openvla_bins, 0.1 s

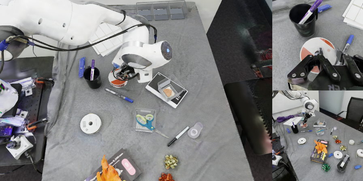R -79 -98 938, -55 12 82, 43 -80 41, 41. Camera 894, 0 -45 -89

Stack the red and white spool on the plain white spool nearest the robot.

129 128 128 128 128 128 4
